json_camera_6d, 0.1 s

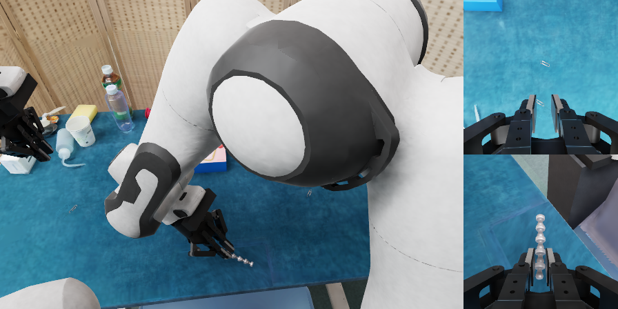R -15 228 700, 65 69 33, -42 68 -60, 11. L -424 -8 653, 23 63 74, 10 74 -66, 16. Camera 728, -1 -67 -74
{"right": {"position": [-0.015, 0.228, 0.700], "rotation": [0.635, -0.257, -0.729, -0.416, 0.682, -0.602], "gripper": 0.011}, "left": {"position": [-0.424, -0.008, 0.653], "rotation": [0.967, -0.231, -0.107, 0.104, 0.742, -0.662], "gripper": 0.016}}

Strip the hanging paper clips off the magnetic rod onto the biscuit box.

{"right": {"position": [-0.017, 0.233, 0.708], "rotation": [0.631, -0.259, -0.731, -0.417, 0.682, -0.601], "gripper": 0.000}, "left": {"position": [-0.424, -0.007, 0.653], "rotation": [0.967, -0.232, -0.106, 0.105, 0.741, -0.663], "gripper": 0.017}}
